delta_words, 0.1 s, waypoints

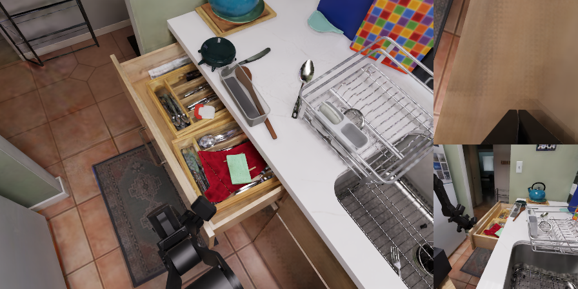R -62 822 213, 9 79 61, 63 -52 58, 0. Camera 982, 1 87 49, 100 -1 0

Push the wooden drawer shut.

R right 22 away 10 tipaway 2 ccw 1 tipright 2
